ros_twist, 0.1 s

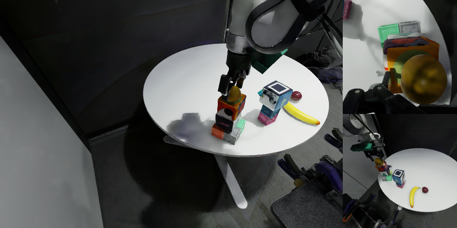R 523 169 236, -1 3 -100, -33 94 3, 84. Camera 149 538 660, 66 -24 -71, -42 -90 -9

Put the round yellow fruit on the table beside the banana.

twist: {linear: {x: 0.000, y: 0.000, z: 0.000}, angular: {x: 0.00, y: 0.00, z: 0.00}}
gripper: {position: 0.044}
